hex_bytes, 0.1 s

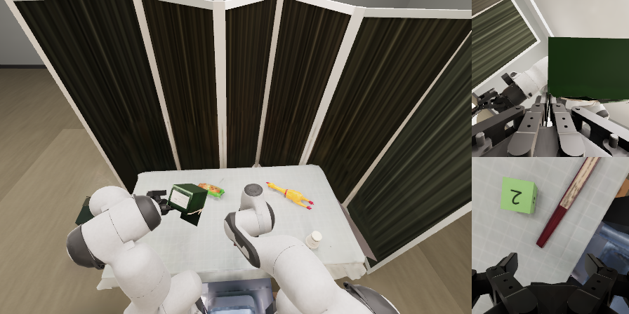R 81 938 425, 0 100 0, 47 0 -88, 85. L -203 773 456, 91 -40 -10, -39 -73 -56, 4. Camera 1150, 2 72 70, 100 -3 0

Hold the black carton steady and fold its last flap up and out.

8008008008008008000057A77717BE8497F47ABFFF
